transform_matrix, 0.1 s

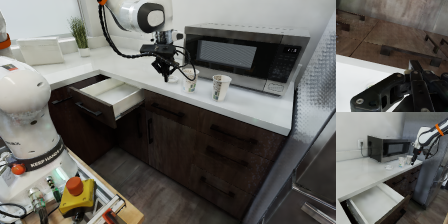R 530 -53 110, 13 -1 -99, -30 95 -5, 0. Camera -44 -509 405, 66 51 -55, 62 -78 2
matrix: -0.947 -0.295 0.127 0.530 -0.299 0.954 -0.009 -0.053 -0.119 -0.046 -0.992 0.110; gripper: 0.000

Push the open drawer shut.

matrix: -0.965 -0.201 0.167 0.511 -0.211 0.977 -0.041 -0.022 -0.155 -0.075 -0.985 0.106
